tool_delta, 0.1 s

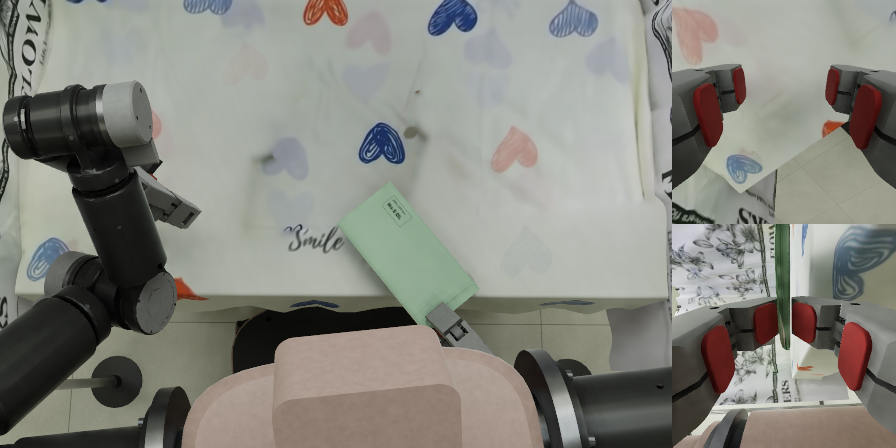R 146 1113 89, -63 4 77, 2 100 -4, 11. L -259 1075 260, 8 99 9, 74 0 -67, 90. Camera 1173, 0 98 19, 100 0 0

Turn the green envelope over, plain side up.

R504500497500502500499 L500500500500500500499
